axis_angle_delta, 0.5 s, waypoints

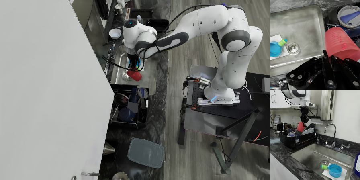R 595 69 423, 3 10 -99, 10 99 10, 7. Camera 352 660 1324, 19 -42 -88, -97 -24 -10

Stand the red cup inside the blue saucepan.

position: 3.9 -18.4 -10.3; rotation: -0.29 -0.41 -0.86 34.6; gripper: 0.0
